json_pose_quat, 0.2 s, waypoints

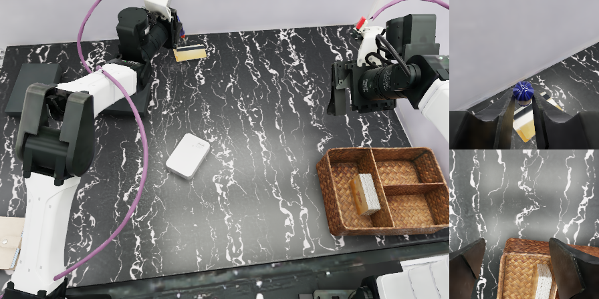R 391 -284 176, 56 10 -82, 17 -99 0, 72. L 678 102 133, 92 -40 -6, -40 -92 0, 19. Camera 3 18 708, 46 -6 -89, -2 -100 6
{"right": {"position": [0.391, -0.284, 0.176], "rotation": [0.027, -0.951, -0.081, -0.298], "gripper": 0.072}, "left": {"position": [0.678, 0.102, 0.133], "rotation": [0.140, 0.712, -0.148, 0.672], "gripper": 0.019}}

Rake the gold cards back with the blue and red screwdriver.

{"right": {"gripper": 0.073}, "left": {"position": [0.633, 0.091, 0.130], "rotation": [0.143, 0.742, -0.168, 0.633], "gripper": 0.000}}
